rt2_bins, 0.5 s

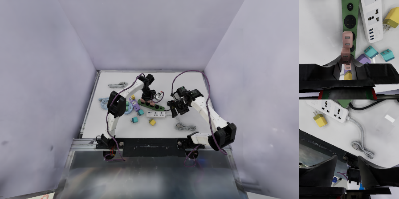R 175 -193 164, 10 24 -97, 40 -90 -18, 63. L 350 20 89, -11 -34 -93, -93 37 -3, 26. Camera -167 11 944, 52 -1 -86, -1 -100 0

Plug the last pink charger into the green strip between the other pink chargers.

0 127 128 128 128 127 129 68 128 127 128 128 129 128 255
